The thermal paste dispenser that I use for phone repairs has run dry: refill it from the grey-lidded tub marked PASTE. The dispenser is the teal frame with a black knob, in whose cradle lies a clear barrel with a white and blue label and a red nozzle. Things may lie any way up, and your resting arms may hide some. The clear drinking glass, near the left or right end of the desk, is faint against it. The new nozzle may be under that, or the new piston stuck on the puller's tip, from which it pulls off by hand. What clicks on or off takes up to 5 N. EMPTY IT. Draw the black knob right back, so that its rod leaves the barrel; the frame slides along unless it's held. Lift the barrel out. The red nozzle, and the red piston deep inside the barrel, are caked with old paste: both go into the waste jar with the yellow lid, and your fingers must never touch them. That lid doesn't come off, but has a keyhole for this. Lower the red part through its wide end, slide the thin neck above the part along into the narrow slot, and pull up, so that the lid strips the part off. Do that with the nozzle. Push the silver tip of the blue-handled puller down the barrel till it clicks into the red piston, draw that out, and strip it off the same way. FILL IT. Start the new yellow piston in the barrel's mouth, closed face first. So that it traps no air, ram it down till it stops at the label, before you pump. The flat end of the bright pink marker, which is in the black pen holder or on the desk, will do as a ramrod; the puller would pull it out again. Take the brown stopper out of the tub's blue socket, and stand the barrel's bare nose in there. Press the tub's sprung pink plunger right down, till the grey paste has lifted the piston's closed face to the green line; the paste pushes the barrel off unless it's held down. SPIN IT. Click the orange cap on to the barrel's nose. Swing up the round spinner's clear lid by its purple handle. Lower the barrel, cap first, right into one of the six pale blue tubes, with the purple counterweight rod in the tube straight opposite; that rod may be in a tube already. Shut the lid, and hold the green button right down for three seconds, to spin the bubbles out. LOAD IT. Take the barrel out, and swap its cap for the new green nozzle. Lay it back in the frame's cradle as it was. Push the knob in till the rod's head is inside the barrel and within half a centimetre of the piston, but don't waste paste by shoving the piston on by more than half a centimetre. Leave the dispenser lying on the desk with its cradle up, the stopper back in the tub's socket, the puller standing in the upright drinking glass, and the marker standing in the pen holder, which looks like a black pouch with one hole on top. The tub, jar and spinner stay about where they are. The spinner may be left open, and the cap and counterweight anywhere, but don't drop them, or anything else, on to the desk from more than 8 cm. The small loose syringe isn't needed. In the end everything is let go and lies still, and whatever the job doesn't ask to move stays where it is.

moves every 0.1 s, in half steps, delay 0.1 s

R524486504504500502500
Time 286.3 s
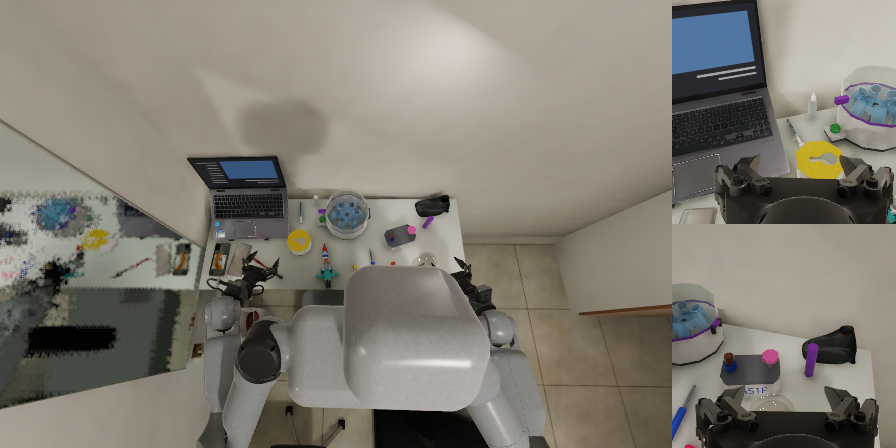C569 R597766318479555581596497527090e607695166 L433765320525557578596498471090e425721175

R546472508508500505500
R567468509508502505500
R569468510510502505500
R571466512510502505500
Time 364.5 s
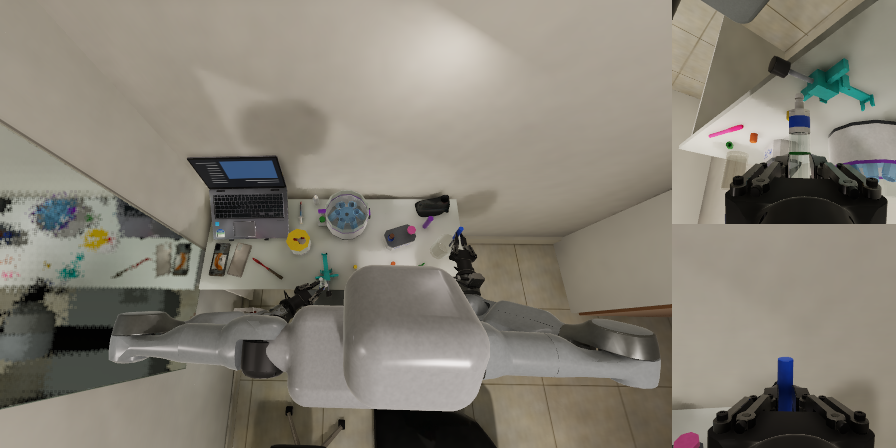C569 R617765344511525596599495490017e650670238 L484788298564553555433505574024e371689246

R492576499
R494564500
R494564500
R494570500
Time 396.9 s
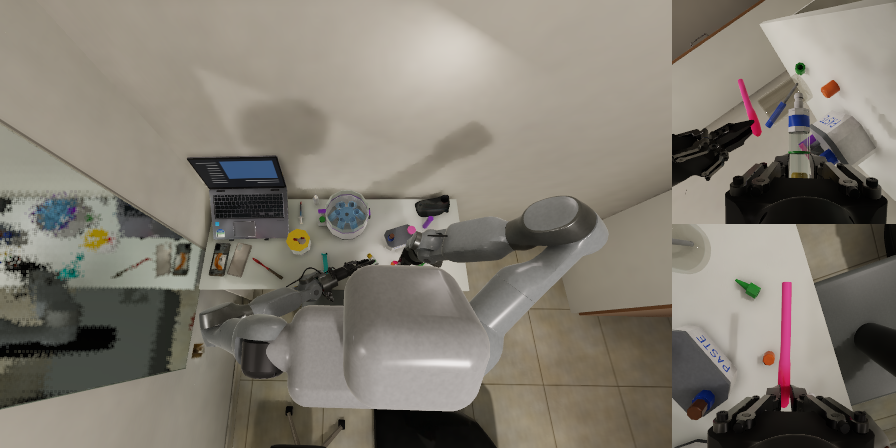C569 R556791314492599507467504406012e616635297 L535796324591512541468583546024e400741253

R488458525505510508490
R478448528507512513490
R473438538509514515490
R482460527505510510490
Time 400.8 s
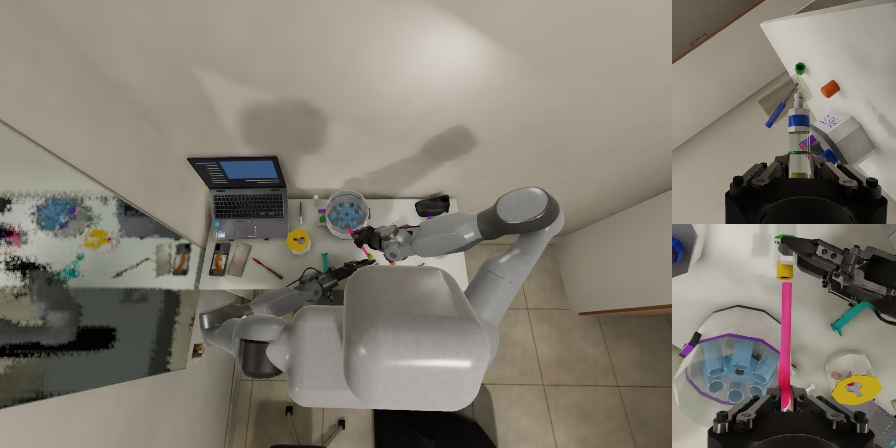C569 R507777343463584539430502428012e607647310 L535796324591512541468583546024e400741253

R506504494
R506504496
R508506495
R508506495
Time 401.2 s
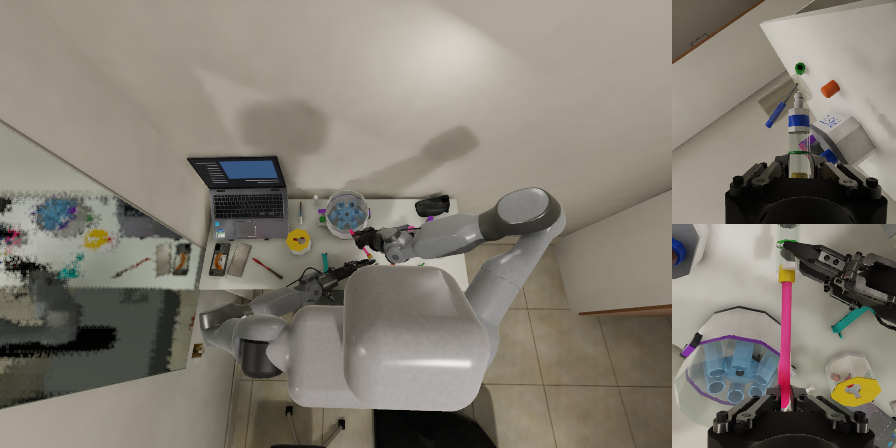C569 R508777342462584539431503428012e608647309 L535796324591512541468583546024e400741253

R509508493
R509508491
R511512489
R511510491
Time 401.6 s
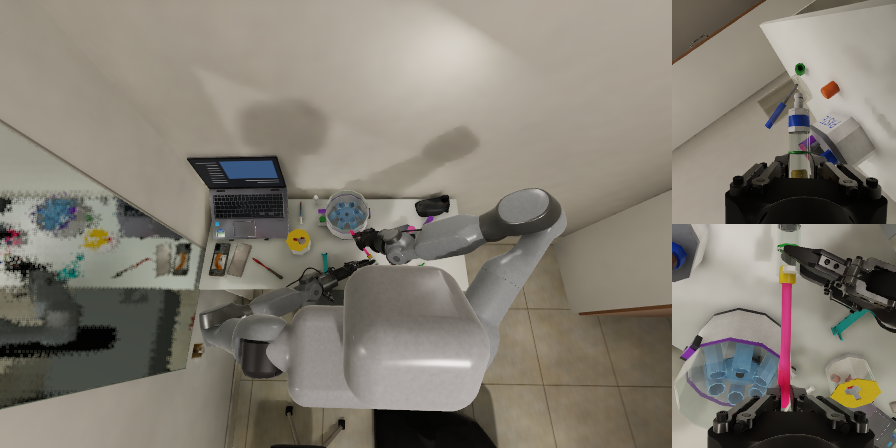C569 R508778341462584540431503428012e609648309 L535796324591512541468583546024e400741253

R511510491
R513510491
R511510491
R509508493
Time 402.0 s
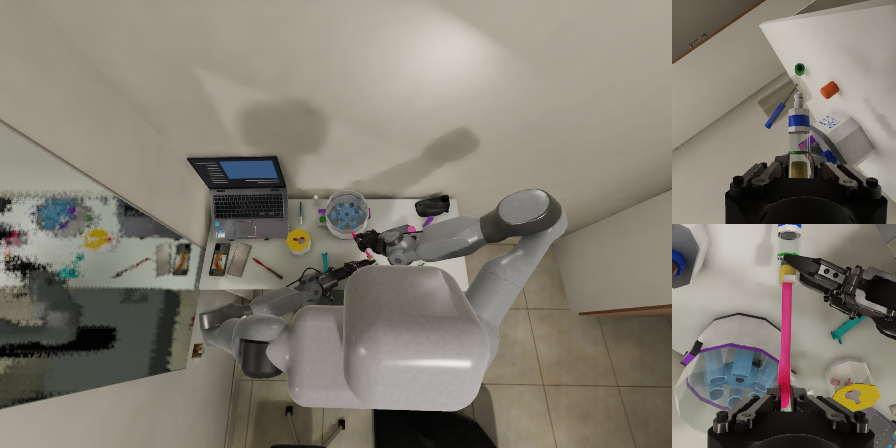C569 R510779340462584539431503428012e609648309 L535796324591512541468583546024e400741253

R509508493
R509510491
R511512491
R509508493
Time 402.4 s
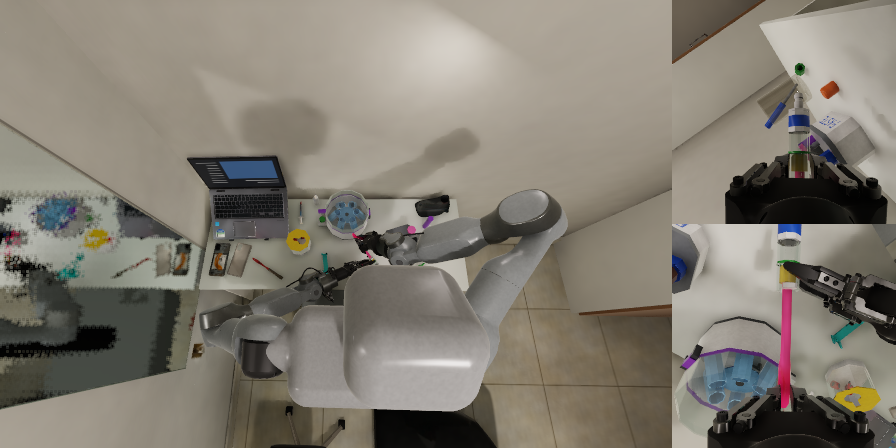C569 R511781339462584539431503428012e610649309 L535796324591512541468583546024e400741253

R509506493
R509508493
R511510491
R509508493
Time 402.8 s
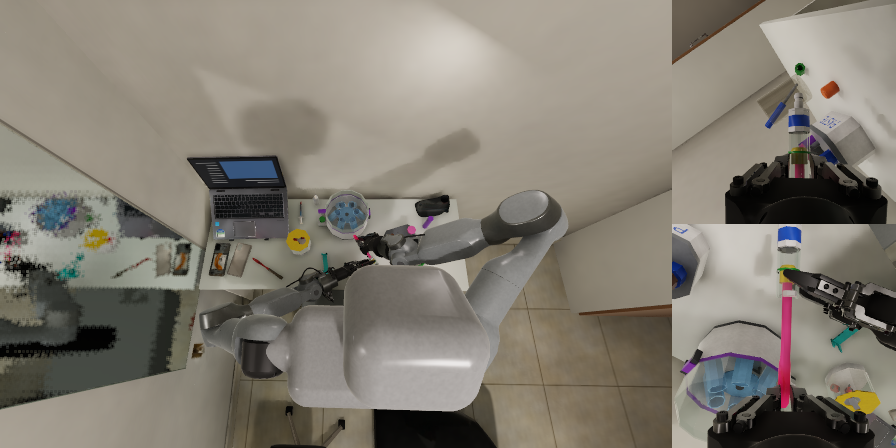C569 R512782338462584539431503428012e610650309 L535796324591512541468583546024e400741253

R509508493
R511510491
R511510491
R511510491
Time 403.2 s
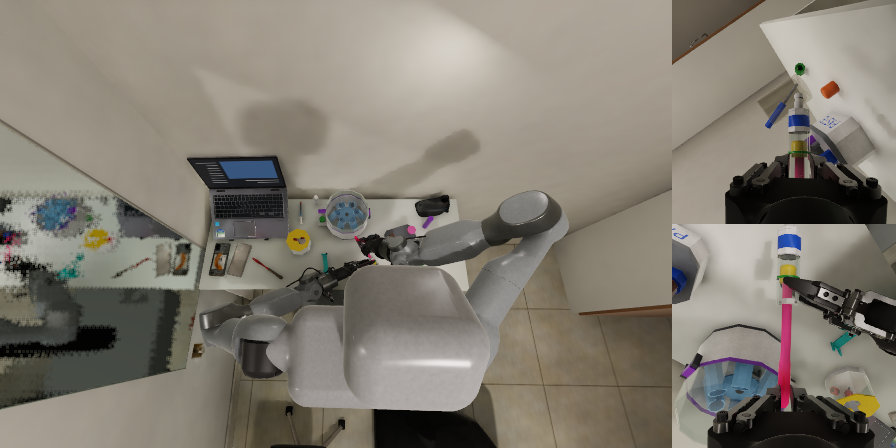C569 R513783337462584539431503428012e611650309 L535796324591512541468583546024e400741253

R509508493
R511510491
R509508491
R508506495
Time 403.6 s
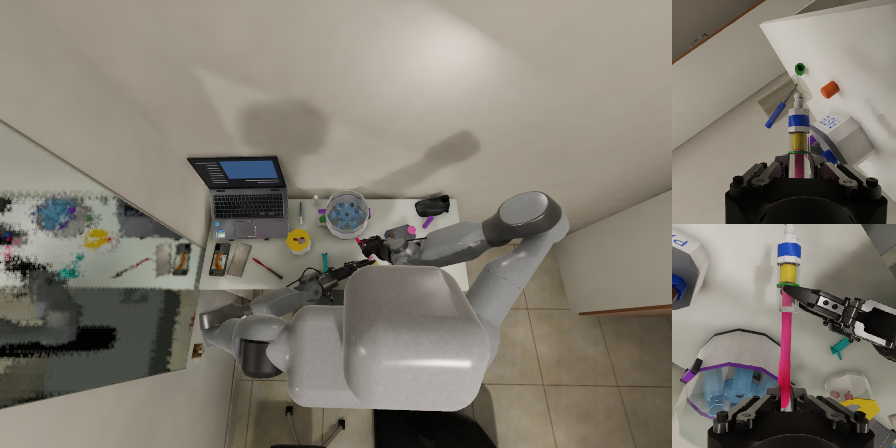C569 R514784336462584539431503428012e612651308 L535796324591512541468583546024e400741253

R506506496
R506506496
R506506494
R506506494
R504506496
R504504496
R504504496
R498496504
R491490511
R480478522
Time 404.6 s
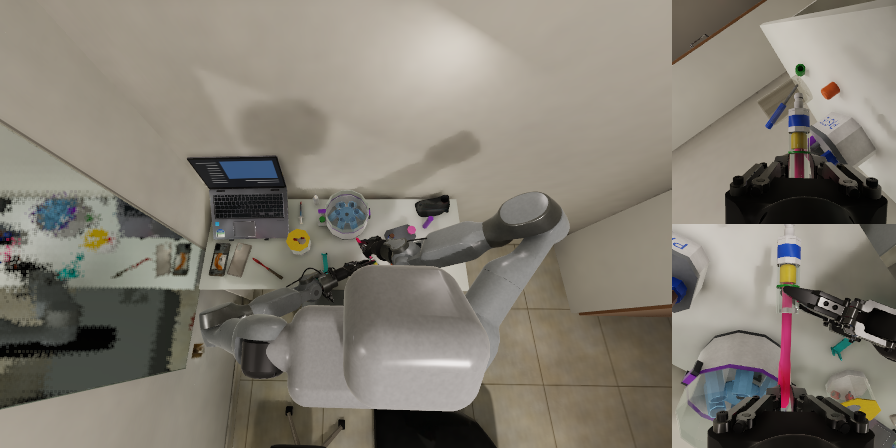C569 R514784336463584539430502428012e612651308 L536796324591512540468583546024e400741253

R469468532
R463462539
R463462539 L500504498
R497464536507500507490 L500504498
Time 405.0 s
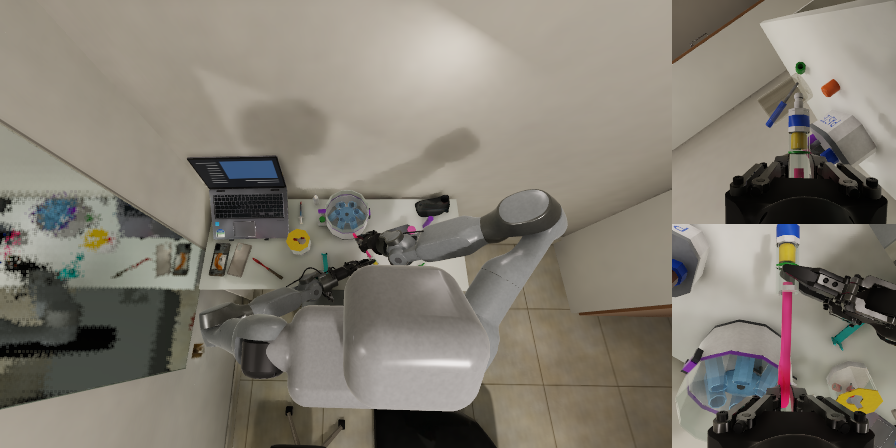C569 R510780340463585538430502428012e610649308 L535795324591512541468583546024e400741253

R531466535513502509490
R561472535513506509490
R563472535513506511490
R567472537513506511490
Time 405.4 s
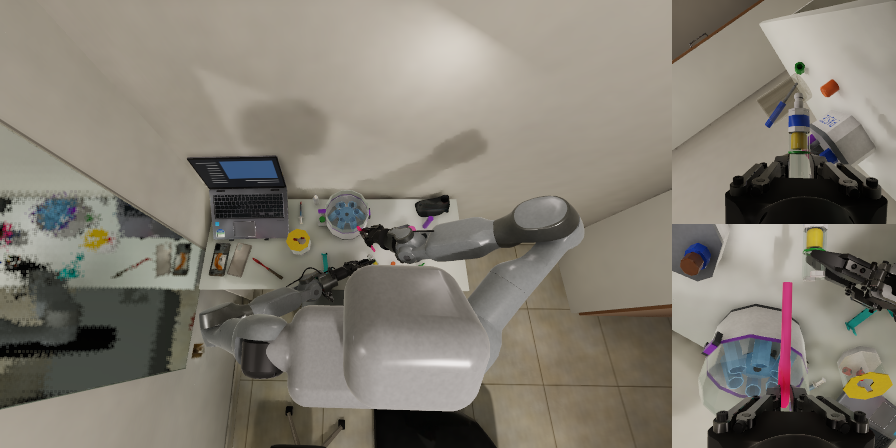C569 R516775347459580544430504429012e617647303 L535796324590512541468583546024e400741253

R540482523509504507490
R542482527509506507490
R552478532513504509490
R567478539515506511490e562522433
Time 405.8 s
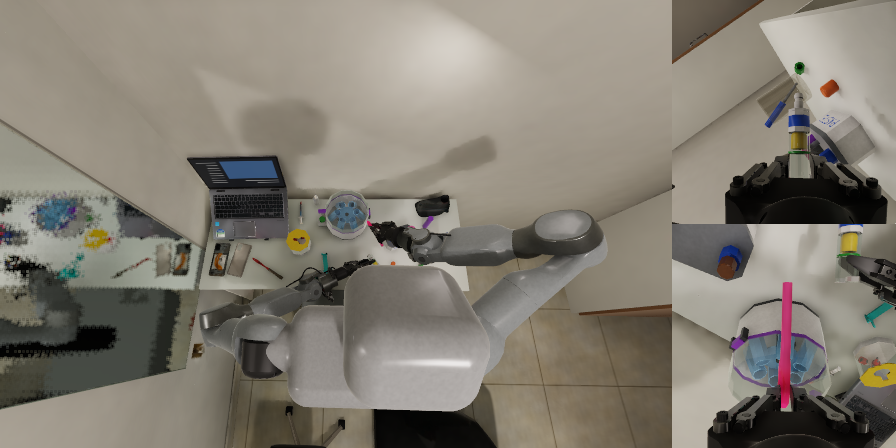C569 R526772351456574551428505431012e626648294 L535796324590512541468583546024e400741253

R542484527509506507490e540518455
R544486528509508507490
R552480532513504509490
R571484540515506511490
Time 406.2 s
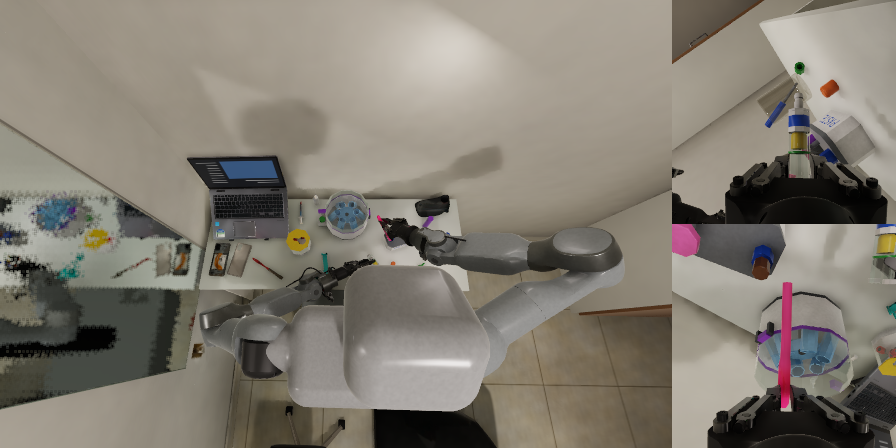C569 R535769356453568557426506433012e635651284 L535796324590512541468583546024e400741253

R546486530509506507490
R546488528509506507490
R552482532513502509490
R573488538515506509490
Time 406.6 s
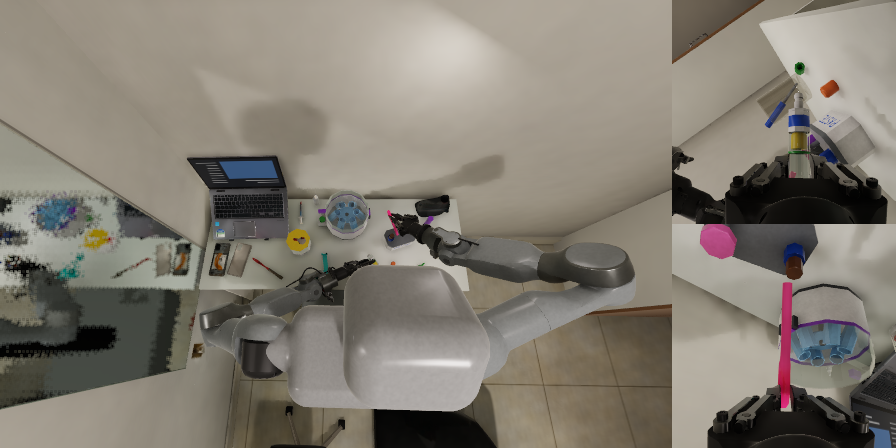C569 R545767361451561563424506435012e640655276 L535796324591512541468583546024e400741253

R546488528511506507490
R546490526509506507490
R554486532513504509490
R573492538515506509490
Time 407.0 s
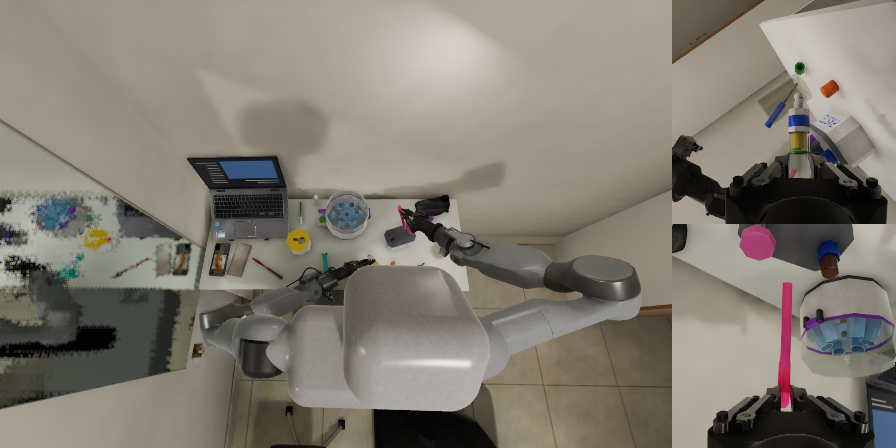C569 R554766366450554568422507437012e644658270 L535796324591512541468583546024e400741253

R544496524510504505490e515530469
R544498522508504505490e515532469
R554488530513504511490
R573494538515506509490
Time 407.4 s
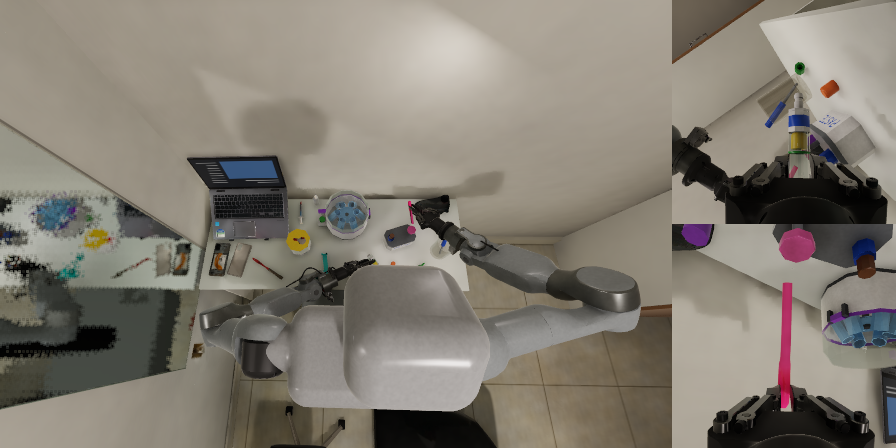C569 R566764372449544573420507440012e647664264 L535796324591512541468583546024e400741253

R544500522508504505490
R544500522508502505490e507528487
R554492528513502509490e505534490
R577498536515508509490
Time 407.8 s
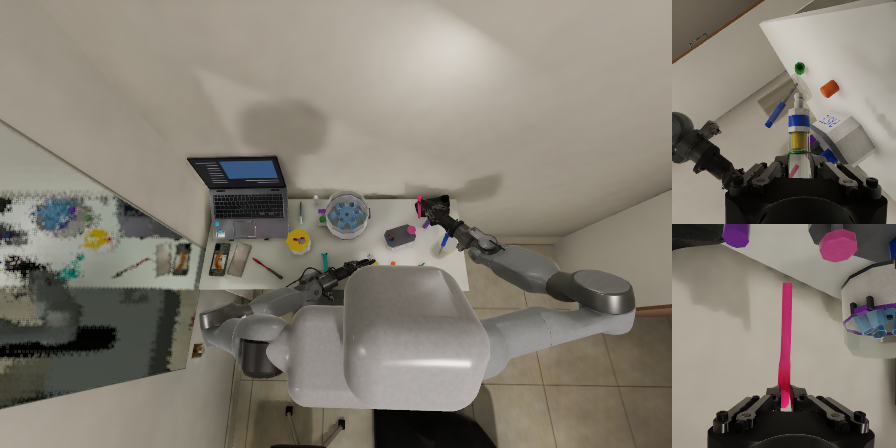C569 R576763377448536577419507442012e647669263 L535796324591512541468583546024e400741253

R545506520508504505490
R539506519508502503490e500524506
R548496530513502507490e502546496
R570504534515506509490
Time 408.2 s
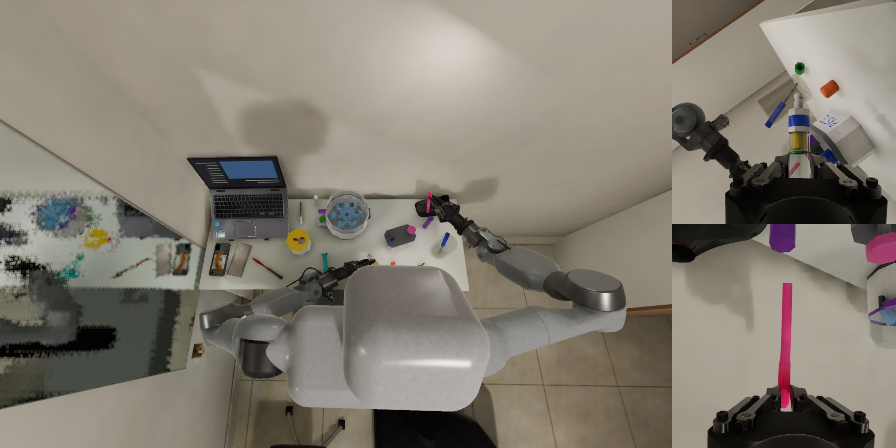C569 R586763382448527581417507445012e647674264 L535796324591512541468583546024e400741253

R547508518508504505490
R551514514508504505490
R558504527511504509490
R572510530513506509490
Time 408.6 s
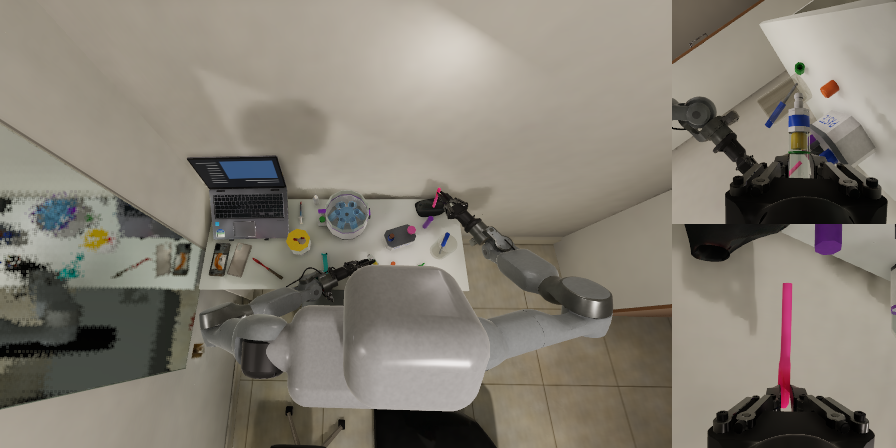C569 R596763387449519584416507447012e648685261 L535796324591512541468583546024e400741253

R547518514507504507490
R533516511506504506490
R527508516508502505490
R529504518508504505490
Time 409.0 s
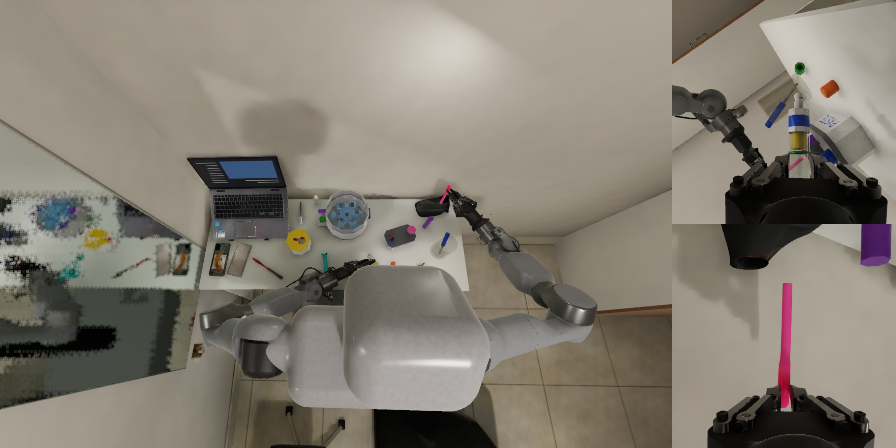C569 R606765391450512586414506449012e646697258 L535796324591512541468583546024e400741253

R523504514506502504490
R517502511506502504490
R515498513506502502490
R509500509
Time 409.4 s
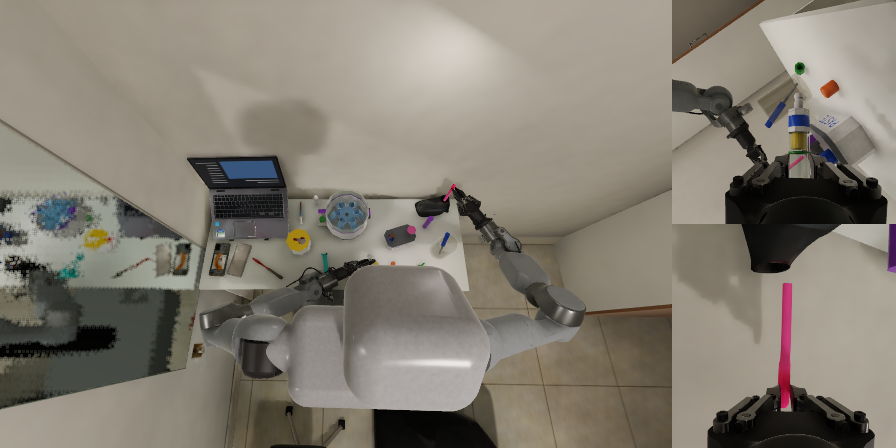C569 R611766393451508587413505451012e644704258 L535796324591512541468583546024e400741253

R509496509504500502490
R507496509e490528495
R507496511506502502490e488530495
R509496509506502504490
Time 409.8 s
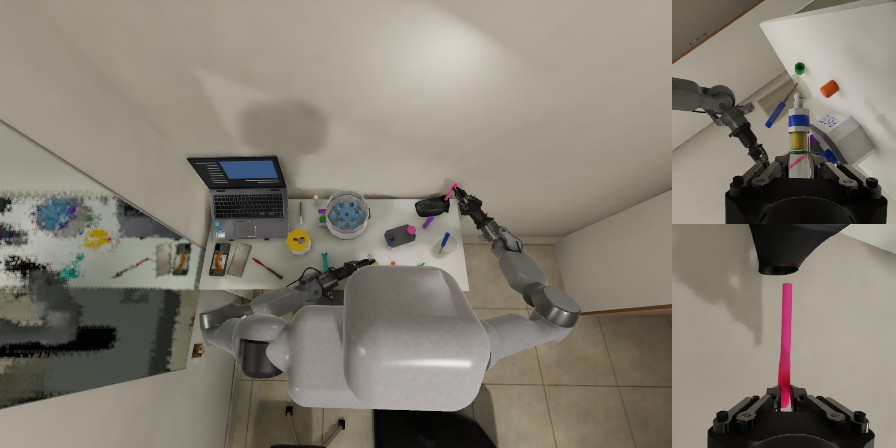C569 R613767394451506587413506451012e643708259 L535796324591512541468583546024e400741253

R504498506
R502494506
R500492504
R498492504
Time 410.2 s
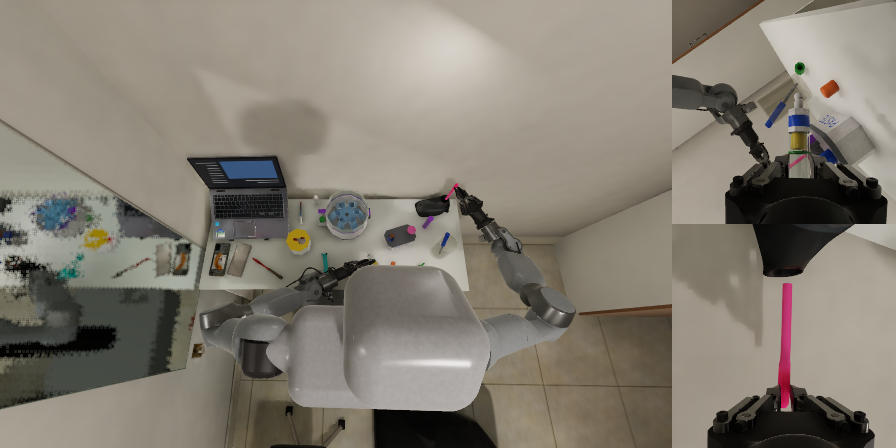C569 R614767395452504587413505451012e642710259 L535796324591512541468583546024e400741253

R498492504
R498492504
R498494504
R498496504
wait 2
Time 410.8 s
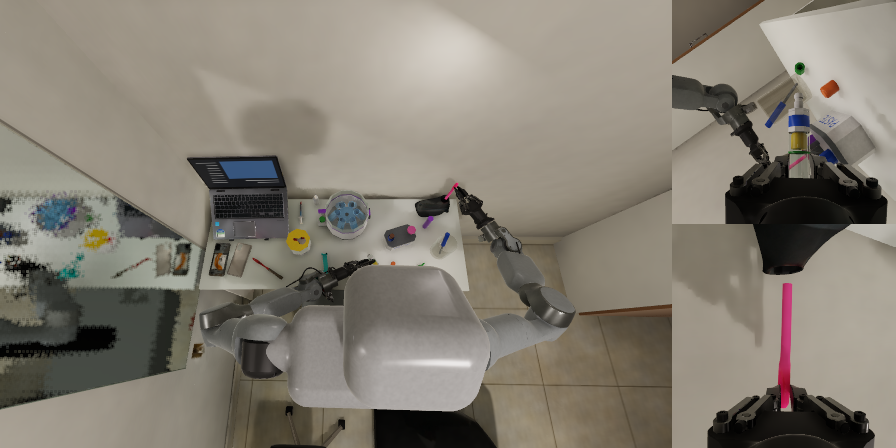C569 R614767395452504587413505451012e641710259 L535796324591512541468583546024e400741253

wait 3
R500520502
R500542506
R498564506
R496574504e448578518
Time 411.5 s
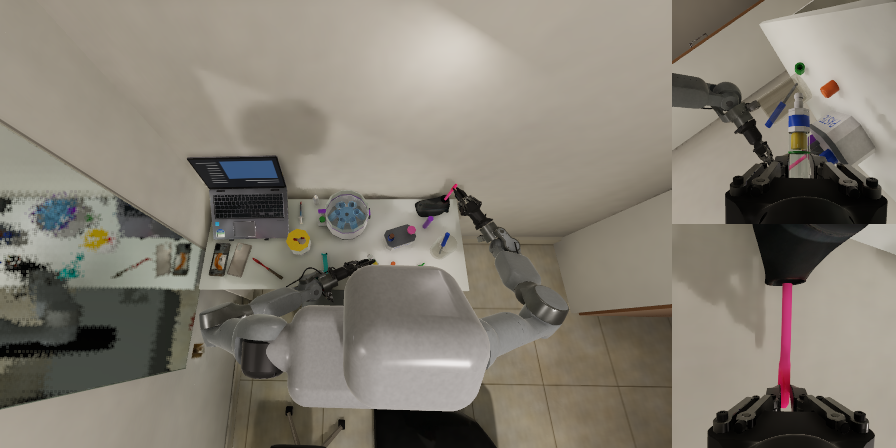C569 R614771396451504587413506451012e639715261 L535796324591512541468583546024e400741253

R498558500e457566509
R502560498
R502568498
R500562502
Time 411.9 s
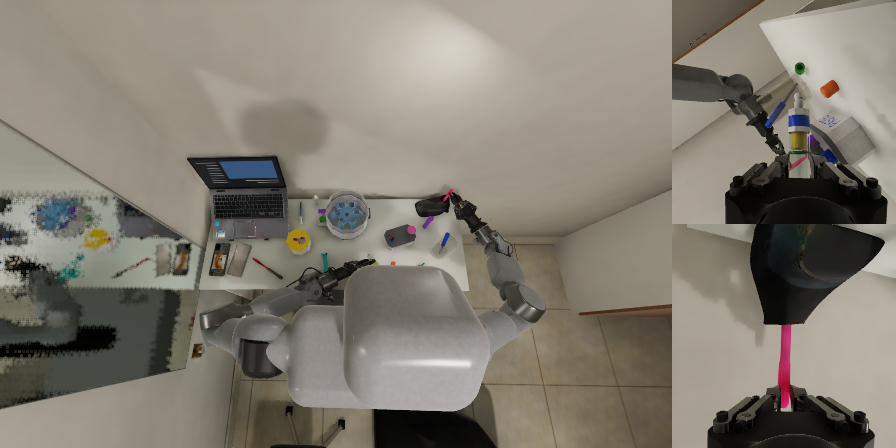C569 R614784395451504587413506451012e630726264 L535796324591512541468583546024e400741253

R498542506e441550533
R500522506e456534525
R506512506e470520520
R502508500502500502519e483508515
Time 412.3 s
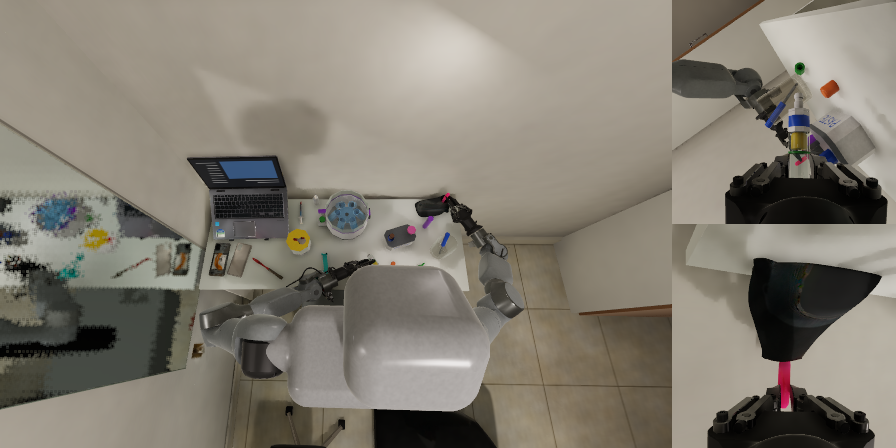C569 R614791396451504587413506451012e621734269 L535796324591512541468583546024e400741253

R502502502502500500519
R502500504500502500516
R500498502500502500505
hold
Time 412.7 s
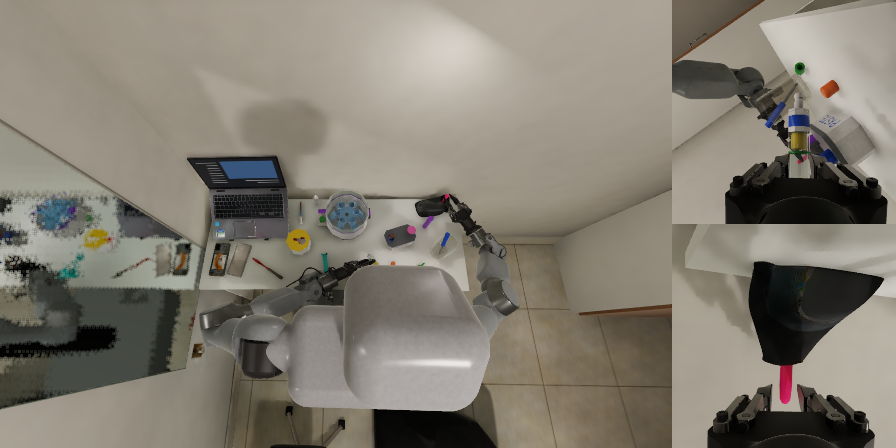C569 R613791396451502587413506451030e619735271 L535796324591512541468583546024e400741253

R504504496
R502504496
R507482483
R515462465
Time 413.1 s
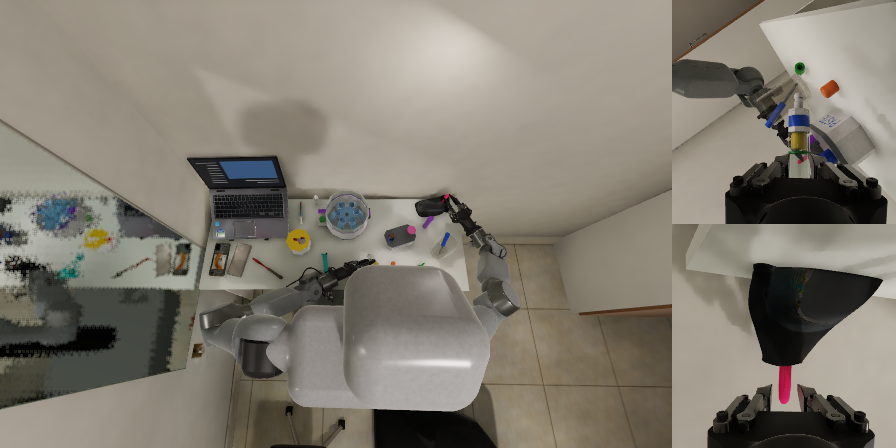C569 R614791396452503587413506452030e621734268 L535796324591512541468583546024e400741253

R497448436494492494500
R474440420491486489500
R458446420491484489500e572422405
R459462431491486489500e548436428
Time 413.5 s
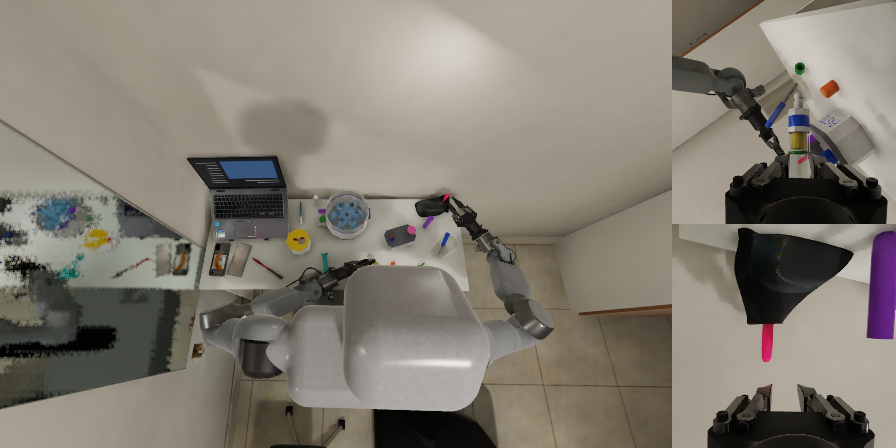C569 R611781385448507585415507447030e635724251 L535796324591512541468583546024e400741253

R461466441493488491500
R458470443491486491500
R454476442489486489500
R452476444489486487500
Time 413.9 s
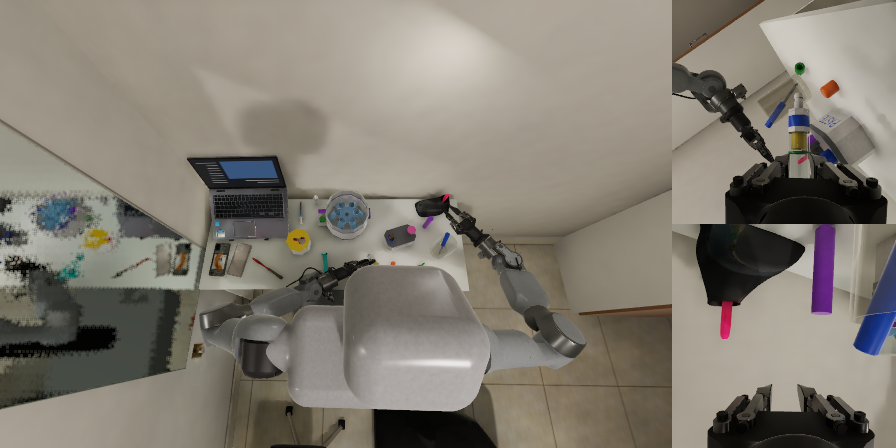C569 R603775373441516579421508440030e644710241 L535796324591512541468583546024e400741253

R448482442489484487505e524428478
R446488444489482487505e517434483
R446490446489484489500
R442498449487482487500
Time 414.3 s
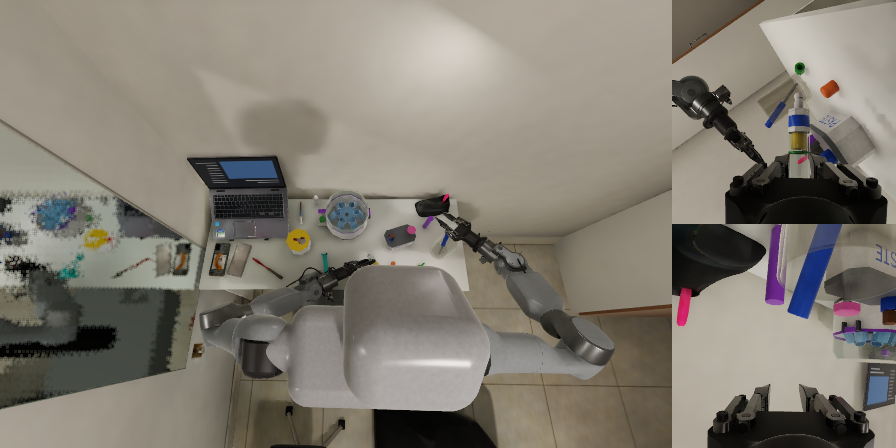C569 R593772362435526571428510431034e648696238 L535796324591512541468583546024e400741253

R440506451485482485500
R439508455487482487500
R437516457487482487500
R437524465489482487500
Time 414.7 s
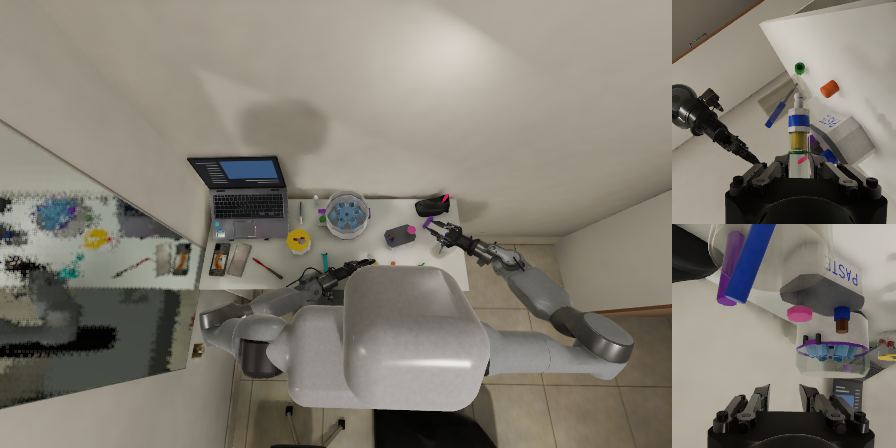C569 R581774351430540559439509422035e650685239 L535796324591512541468583546024e400741253

R436522471489482487500
R439528483491484489500
R439532489493484491500
R442532495493486493500
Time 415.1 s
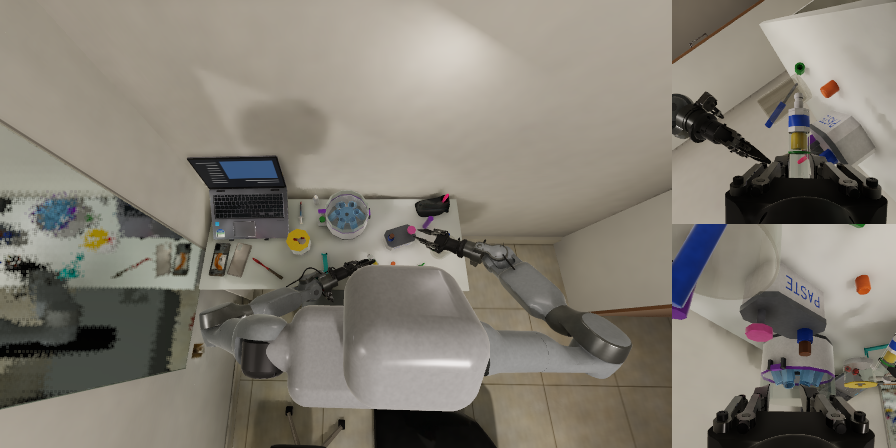C569 R570783344429553546450507414035e650689239 L535796324591512541468583546024e400741253

R458516501496490498500
R467514507498494500505
R475526506498496498505
R473524506498496498500
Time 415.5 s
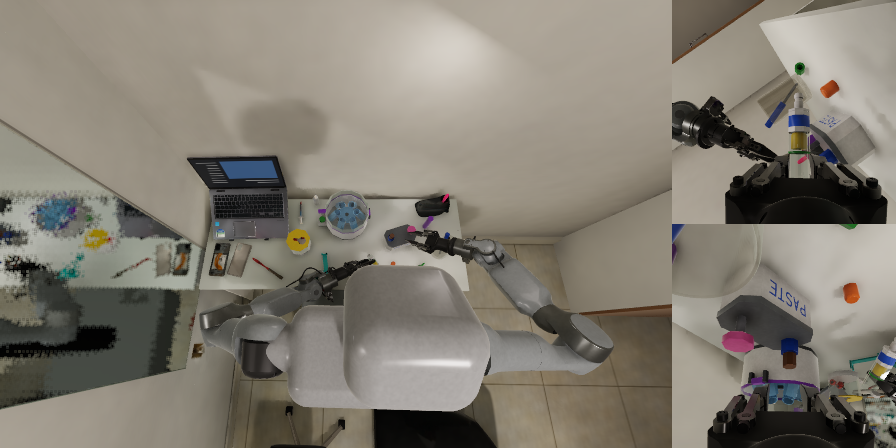C569 R564788343428557538456505410037e648699240 L535796324591512541468583546024e400741253

R478518504498496498500
R481512507500496500500
R486512505498496500500
R490510505
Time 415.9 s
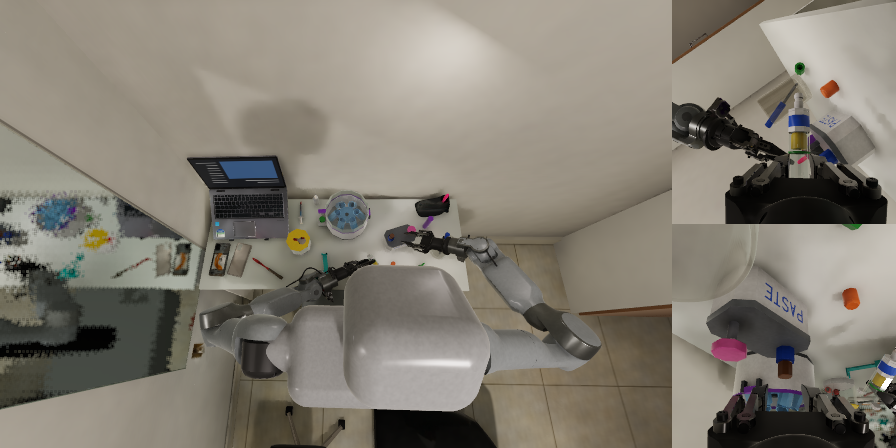C569 R560793343427559535459504409039e646705241 L535796324591512541468583546024e400741253

R489506507500498498500
R490508503
R488506503
R490508501500498500500
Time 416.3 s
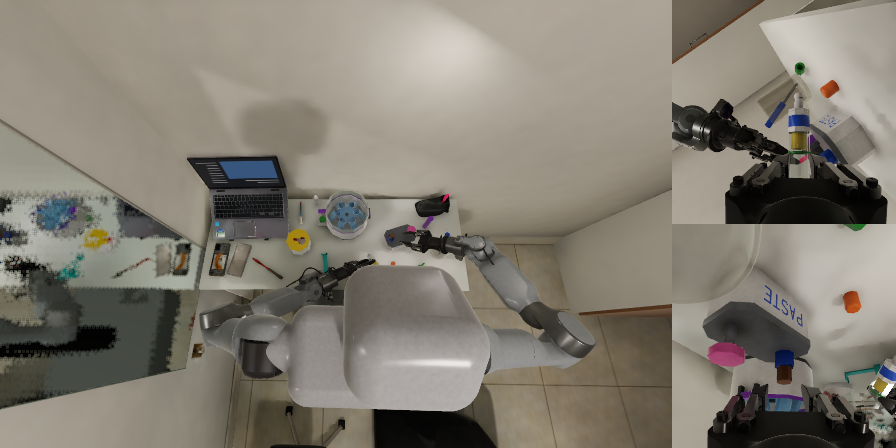C569 R559795343428560534461504408039e645707242 L535796324591512541468583546024e400741253

R494506504
R496500504
R496498502
hold
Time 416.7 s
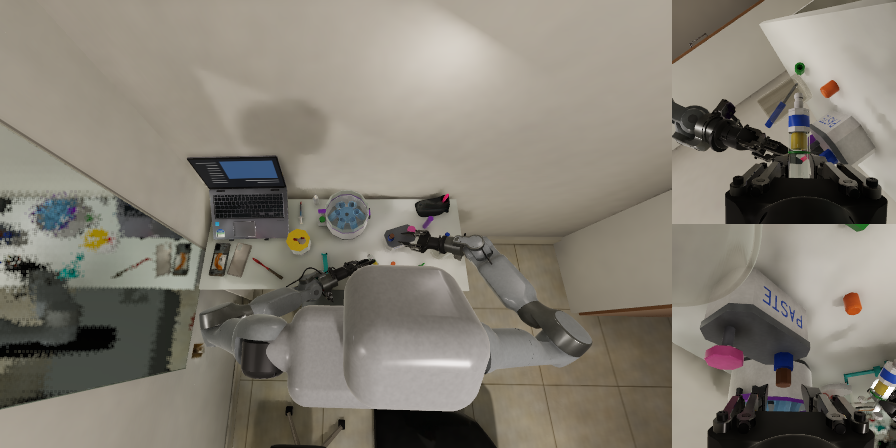C569 R558796344428561533461504408039e644709243 L535796324591512541468583546024e400741253

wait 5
R487510507
R475518514
R465522517 L507492509508500505490
R460524519 L515486517515502511490
R471518516 L526472530523504516490
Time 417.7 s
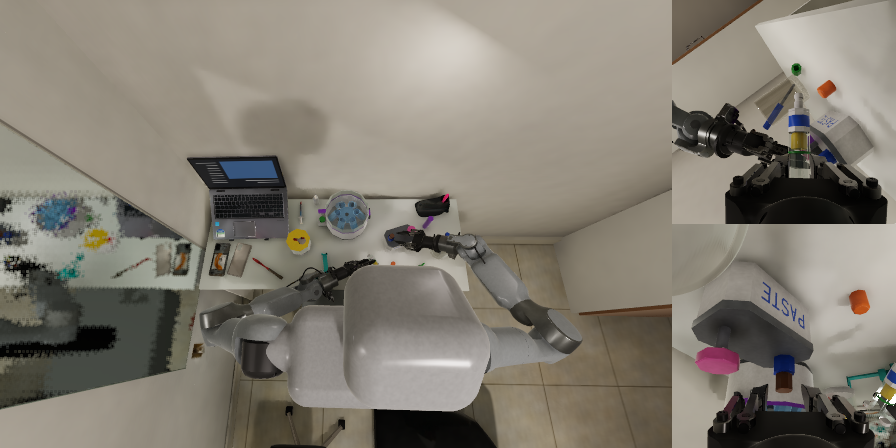C569 R553799346428561533462504408039e642714245 L536796325590514541466580549024e401741254

R481510511 L531468537526506520490
R494504506500500500461 L533464539528508520490
R498502502500500500461 L533464537528508520490
R500500500500500500473 L533466537528506520490
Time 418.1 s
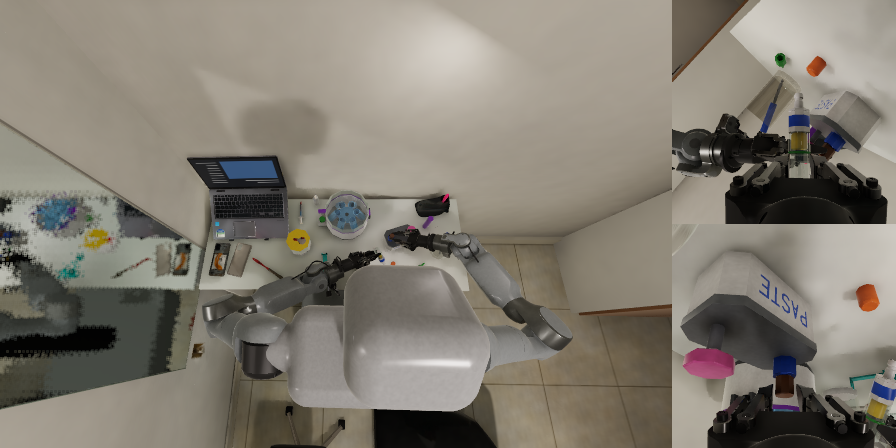C569 R550801347427561533462504408024e640718246 L542790332589520540457563564024e402741261

R502500500500500500481e506490506 L533466537526506520490
R502500500500502500481e506488506 L533466537526506520490
R502500500500500498481 L533466539528506520490
R502476500 L533466537528506520490
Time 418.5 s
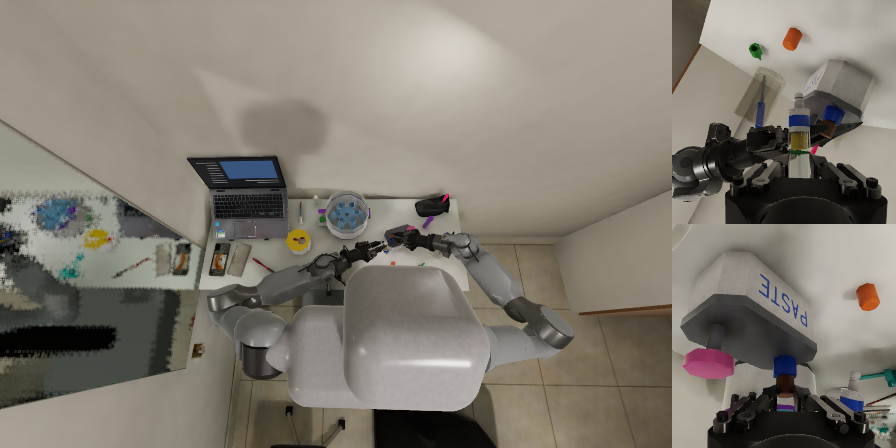C569 R550801348428561533461504408019e640716247 L548785340587526541452542577024e405741269

R504450500 L531466537528506520490
R522436506500496500490 L528470532527506518490
R539438509500494500490 L526474528523506516490
R547444518500496498490 L520478524519504514490
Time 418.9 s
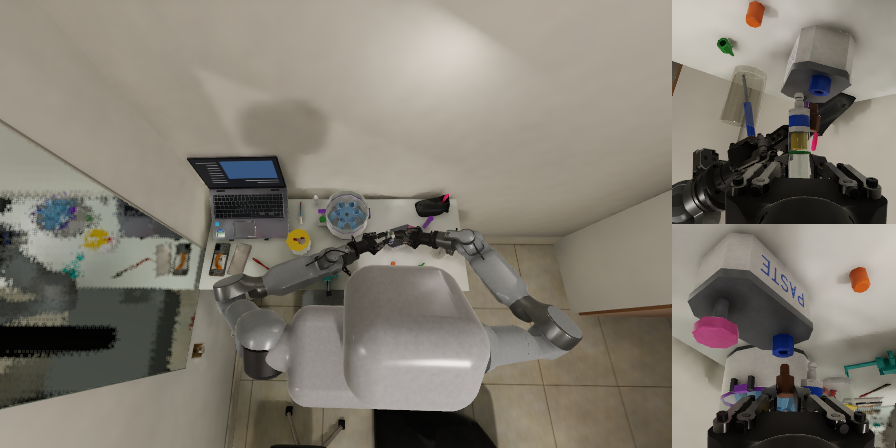C569 R551792347426560531464503407019e642712247 L555779346585531542451519585024e410740277

R559460521500494498490 L518492524517502511490
R564474523500492498490 L517508519513504509490
R564482527500494498490 L513516517511502509490
R540484521 L505510514507500507490
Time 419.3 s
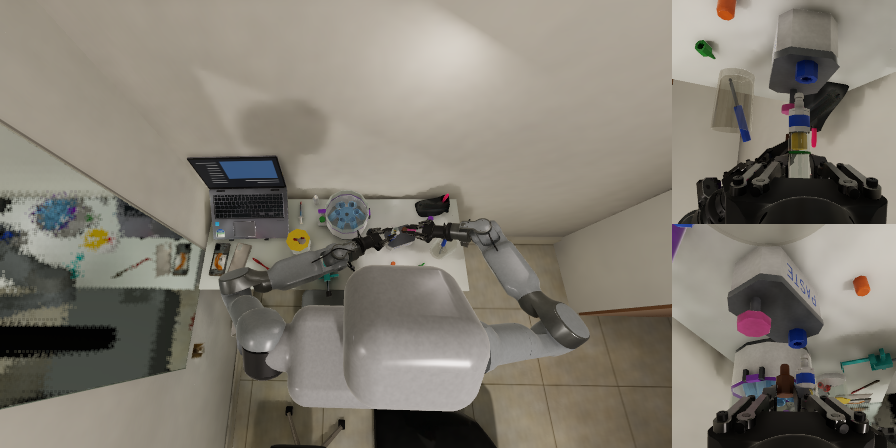C569 R561786349425561526469502405019e644709249 L559778349584532544452507587024e413740282

R527502516502498500490 L502504504
R519516510502496500490
R519522510
R513516507500498500490
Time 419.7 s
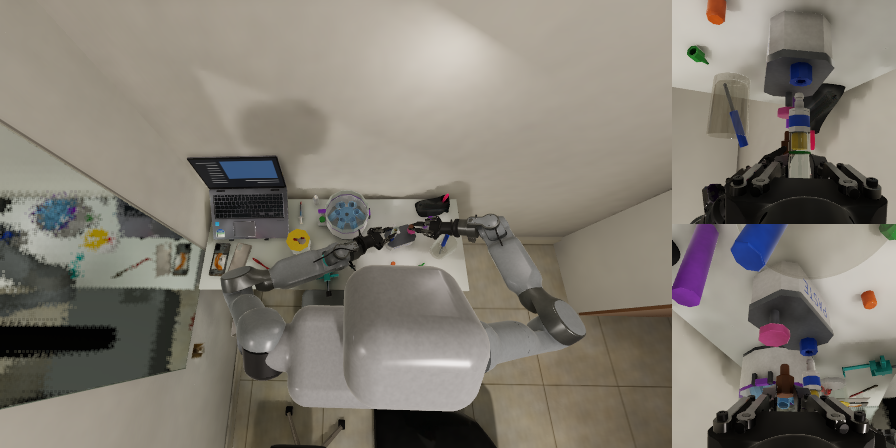C569 R568786352425562524472503404019e643710251 L559779351583533544452503588024e414740283

R512512505
R507508507500498502490
R508508505
R507508507
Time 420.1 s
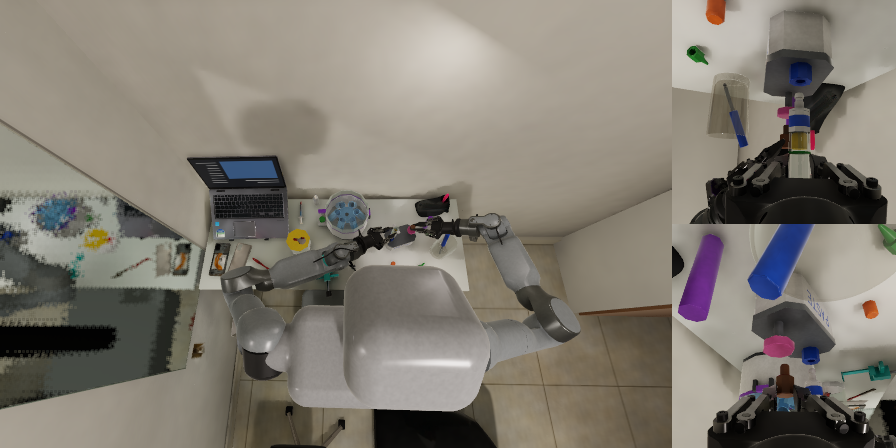C569 R570789352425562523473503404019e642712253 L559779351583533544452503588024e414740283

R508508505
R508508505500498500490
R504506502e501494510
R500500504e504490506
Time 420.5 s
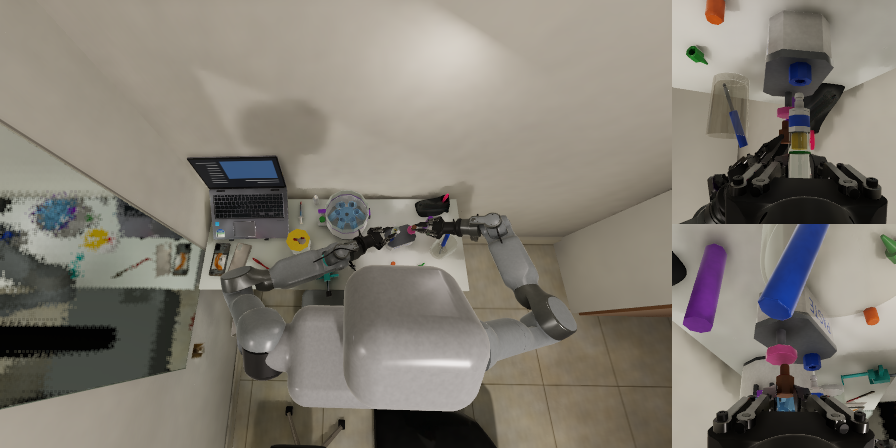C569 R572791353424562522474502403019e641714254 L559779351583533544452503588024e414740283

hold
R506496504
R504498504
hold
